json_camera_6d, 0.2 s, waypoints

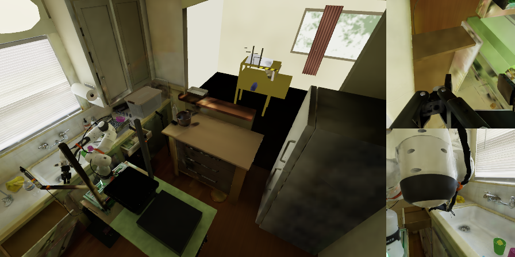R -1221 529 1735, 15 98 -10, 85 -18 -49, 63. Camera 1755, 0 -76 -64
{"arm": {"position": [-1.221, 0.529, 1.735], "rotation": [0.499, 0.009, 0.867, 0.854, -0.178, -0.490], "gripper": 0.063}}

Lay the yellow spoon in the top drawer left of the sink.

{"arm": {"position": [-1.234, 0.457, 1.803], "rotation": [0.650, -0.062, 0.758, 0.755, -0.064, -0.653], "gripper": 0.062}}
